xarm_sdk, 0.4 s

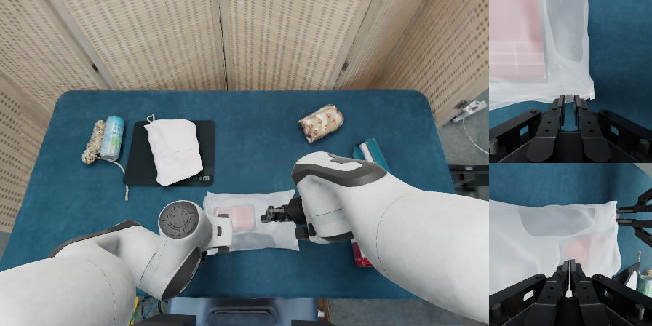R 366 -57 61, -5 68 -73, -4 73 68, 1. L 293 118 43, 0 1 -100, -100 -8 0, 11. Camera 199 -6 854, 39 2 -92, 4 -100 -1
right.set_servo_cartesian([365.9, -56.7, 60.8, 136.9, -0.4, -176.5])
right.set_gripper_position(14)
left.set_servo_cartesian([293.5, 118.5, 42.5, -179.9, 0.4, -85.6])
left.set_gripper_position(111)

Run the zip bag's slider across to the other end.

right.set_servo_cartesian([366.0, -56.7, 60.8, 137.0, -0.4, -176.5])
right.set_gripper_position(3)
left.set_servo_cartesian([369.6, 126.7, 36.3, -180.0, 0.2, -85.2])
left.set_gripper_position(0)
